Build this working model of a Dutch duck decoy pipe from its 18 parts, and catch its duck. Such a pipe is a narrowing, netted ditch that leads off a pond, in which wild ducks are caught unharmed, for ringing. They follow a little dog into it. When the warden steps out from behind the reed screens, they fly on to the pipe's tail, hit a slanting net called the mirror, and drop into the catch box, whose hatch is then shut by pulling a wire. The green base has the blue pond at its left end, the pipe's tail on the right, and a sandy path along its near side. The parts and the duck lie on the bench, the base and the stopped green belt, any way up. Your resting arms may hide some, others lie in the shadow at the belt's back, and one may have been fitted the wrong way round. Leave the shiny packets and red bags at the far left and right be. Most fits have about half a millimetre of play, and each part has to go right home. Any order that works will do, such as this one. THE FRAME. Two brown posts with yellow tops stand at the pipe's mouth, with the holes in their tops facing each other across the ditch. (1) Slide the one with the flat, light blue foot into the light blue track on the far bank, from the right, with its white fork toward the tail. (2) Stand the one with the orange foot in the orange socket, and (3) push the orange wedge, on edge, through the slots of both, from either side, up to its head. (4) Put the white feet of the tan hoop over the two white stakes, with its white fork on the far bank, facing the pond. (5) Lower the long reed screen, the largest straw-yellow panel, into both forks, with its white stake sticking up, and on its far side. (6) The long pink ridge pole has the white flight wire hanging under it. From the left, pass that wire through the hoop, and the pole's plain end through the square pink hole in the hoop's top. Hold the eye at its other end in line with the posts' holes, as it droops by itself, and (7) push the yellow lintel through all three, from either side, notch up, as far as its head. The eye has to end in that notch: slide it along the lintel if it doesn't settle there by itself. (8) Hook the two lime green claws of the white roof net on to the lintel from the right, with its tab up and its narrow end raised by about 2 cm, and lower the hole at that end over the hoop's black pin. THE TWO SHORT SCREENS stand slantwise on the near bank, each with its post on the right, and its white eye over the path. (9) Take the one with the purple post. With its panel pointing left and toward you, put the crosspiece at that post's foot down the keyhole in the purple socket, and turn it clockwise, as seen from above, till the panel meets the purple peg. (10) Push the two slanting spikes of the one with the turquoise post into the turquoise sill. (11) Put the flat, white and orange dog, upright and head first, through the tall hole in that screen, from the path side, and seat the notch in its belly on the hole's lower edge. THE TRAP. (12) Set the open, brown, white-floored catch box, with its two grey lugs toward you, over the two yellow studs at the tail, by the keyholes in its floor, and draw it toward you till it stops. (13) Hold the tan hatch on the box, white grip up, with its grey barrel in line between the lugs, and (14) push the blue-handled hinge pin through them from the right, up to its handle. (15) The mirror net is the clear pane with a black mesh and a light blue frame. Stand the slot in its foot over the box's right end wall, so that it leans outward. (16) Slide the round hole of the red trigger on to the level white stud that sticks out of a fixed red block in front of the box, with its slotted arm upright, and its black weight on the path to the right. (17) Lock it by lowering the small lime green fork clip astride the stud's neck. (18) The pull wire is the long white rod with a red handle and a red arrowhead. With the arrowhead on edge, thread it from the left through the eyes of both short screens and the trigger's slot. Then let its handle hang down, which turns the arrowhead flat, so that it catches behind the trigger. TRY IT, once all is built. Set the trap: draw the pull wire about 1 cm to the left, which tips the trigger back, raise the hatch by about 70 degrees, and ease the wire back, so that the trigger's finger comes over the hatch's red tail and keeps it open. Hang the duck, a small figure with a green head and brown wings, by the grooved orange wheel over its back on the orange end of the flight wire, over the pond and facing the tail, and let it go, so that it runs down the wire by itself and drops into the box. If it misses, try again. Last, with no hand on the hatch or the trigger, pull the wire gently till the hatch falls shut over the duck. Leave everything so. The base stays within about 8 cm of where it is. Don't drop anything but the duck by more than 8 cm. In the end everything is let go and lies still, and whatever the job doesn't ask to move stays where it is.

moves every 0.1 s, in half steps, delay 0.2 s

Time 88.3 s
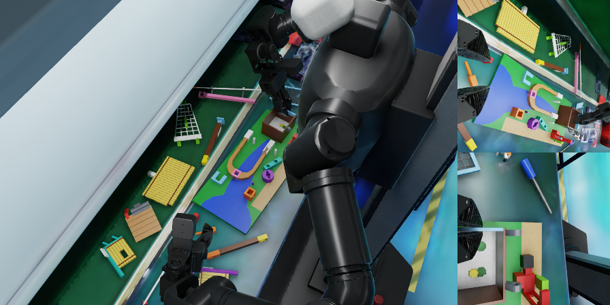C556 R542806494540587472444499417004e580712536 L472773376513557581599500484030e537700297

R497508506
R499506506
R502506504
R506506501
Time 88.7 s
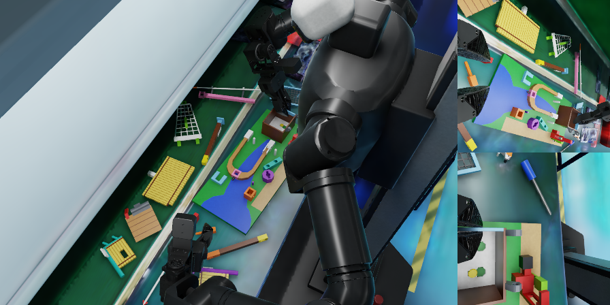C556 R542807494542586472445499416004e579713535 L472773376513557581599500484030e537700297

R508506499
R512506497
R510506497
R510506497
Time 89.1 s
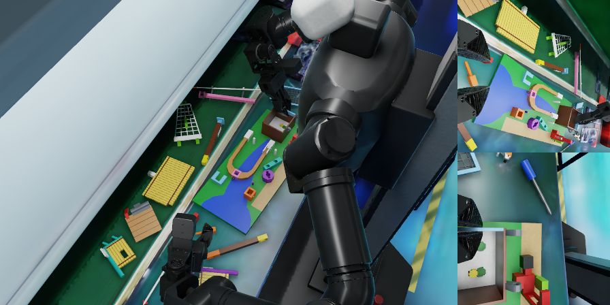C556 R542807494541587472445500417004e579712535 L472773376513557581599500484030e537700297

R510506499
R510506499
R510506499
R508506499
R508506499
R508506499
R508506499
R508506499
R508506499
R508506499
R508506499
R510504497
R511500493
R510500495
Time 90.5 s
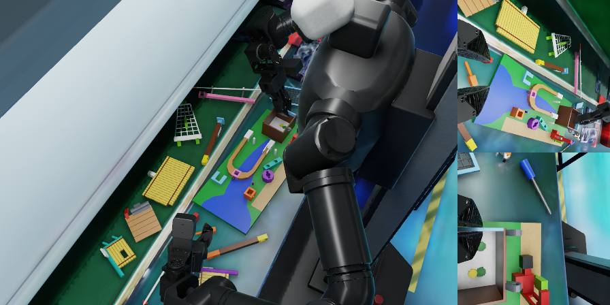C556 R543807494541587472444500417004e580712535 L472773376513557581599500484030e537700297

R508502497
R506502497
R506500497
R506500497
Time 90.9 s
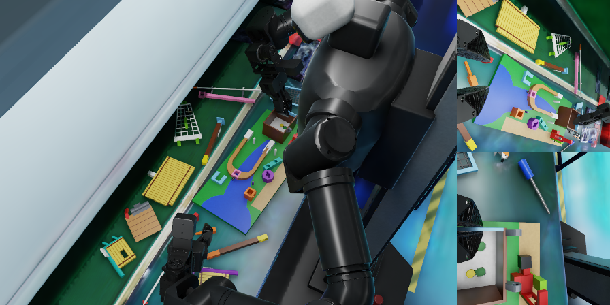C556 R543807494541587473444500417004e580712535 L472773376513557581599500484030e537700297

R506502497
R506502499
R506500499
R506500499
R504502498
R504502498
R504500498
R504500498
R504500498500500500514
R502500500500500500509
R500500502500500500507
R494498503
R494498503
R496500502
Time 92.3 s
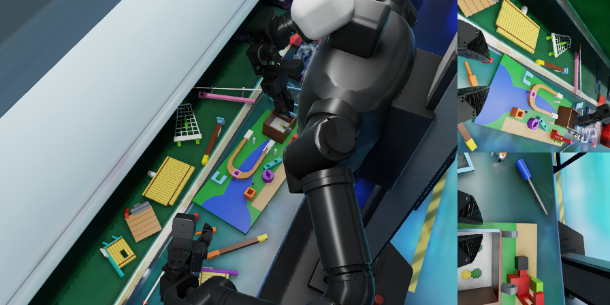C556 R544807493542587473445500417012e580712535 L472773376513557581599500484030e537700297

R487482507
R481464512
R475456516
R477456516
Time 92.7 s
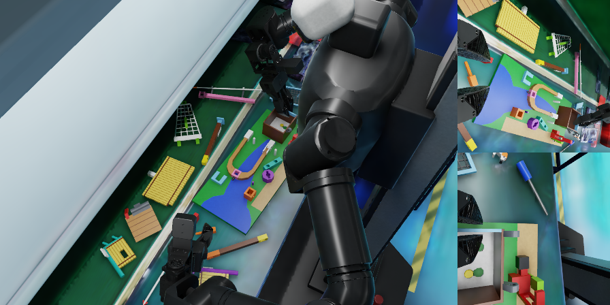C556 R543804494542587472445500417012e580712536 L472773376513557581599500484030e537700297

R485474509
R494492503
hold
hold
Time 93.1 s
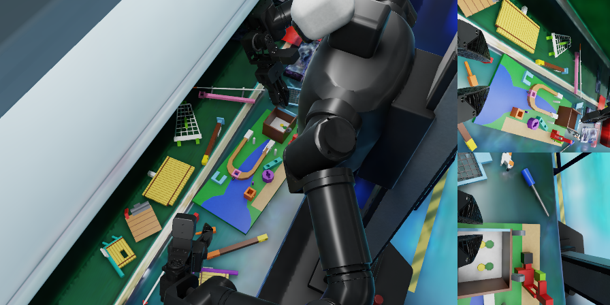C556 R539798496541587473445500417012e579709537 L472773376513557581599500484030e537700297

R504498500492514497500 L492506503497508512540
R506496503486528497500 L482512504496518526540
R509498509484534497500 L477514506495522532540
R510498505484534497500 L475516506495522532534
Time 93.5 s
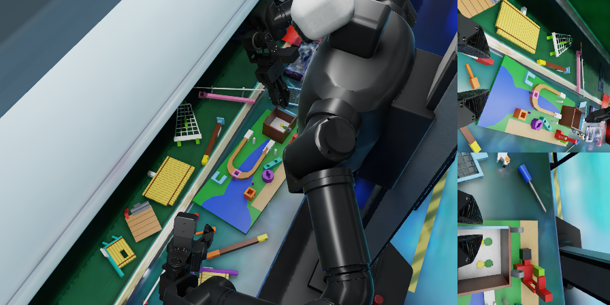C556 R540797496540585467439497420012e581709537 L471774377513559580598506480048e536701297

R510496505484534495500 L475514508495522530523
R509494507484534495500 L473514510495522530513
R509492509484534495500 L473514510495522530505
R509490507484534495500 L475514510495522530500
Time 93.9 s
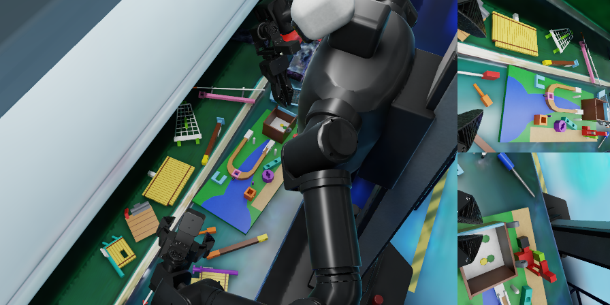C556 R541796496532579448422491438012e587707539 L466777378511565575589527464089e530703298

R507488507484536495500 L475514510493524530500
R509488509486536495500 L473512512493524530500
R509488511487534493500 L471510511495524530500
R509486509487534493500 L473512512496524528500
